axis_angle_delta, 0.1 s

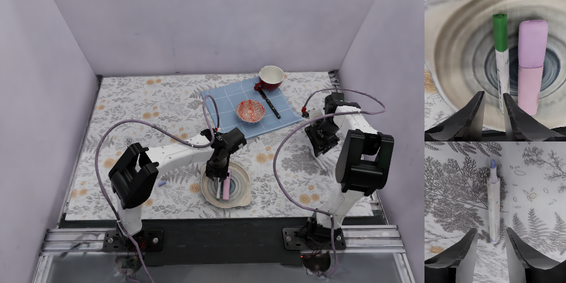R 307 -373 54, 12 5 -99, 38 -92 0, 25. L 206 16 60, 20 -2 -98, -17 -99 -2, 17. Camera -179 13 943, 52 2 -86, -1 -100 -3

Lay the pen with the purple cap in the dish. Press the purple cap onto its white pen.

right gripper: 2.6
left position: 0.0 5.0 3.6; rotation: 0.09 0.17 -0.98 11.8; gripper: 1.7
